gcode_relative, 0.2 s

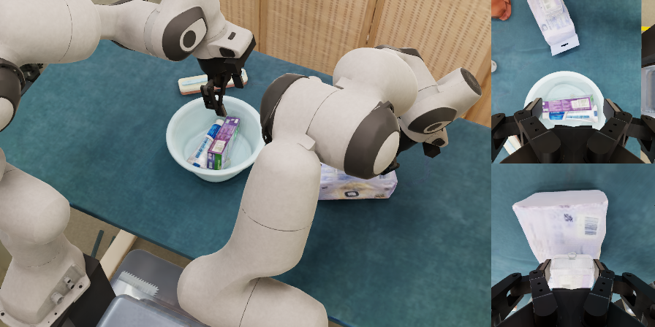R 541 -318 106, -20 45 -87, -92 -40 0, 57. L 444 4 276, 1 -26 -96, -100 -1 -1, 85. Camera -314 -382 1256, 51 24 -82, 42 -91 0

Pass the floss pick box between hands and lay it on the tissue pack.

T1 G91 G1 X-0.1 Y0.5 Z-5.4 A0.3 B0.1 C0.2 S16.5
T2 G91 G1 X0.1 Y-0.5 Z0.2 A0.0 B0.0 C0.0 S84.5
